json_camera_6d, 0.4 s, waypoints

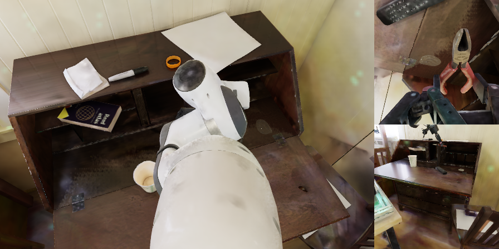R 135 -28 761, 39 19 90, -67 -61 42, 48. Camera 837, 0 -56 -83
{"arm": {"position": [0.135, -0.028, 0.761], "rotation": [-0.629, 0.770, 0.108, -0.674, -0.610, 0.416], "gripper": 0.048}}

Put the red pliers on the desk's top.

{"arm": {"position": [0.028, -0.168, 0.763], "rotation": [-0.211, 0.977, -0.035, -0.965, -0.203, 0.167], "gripper": 0.007}}
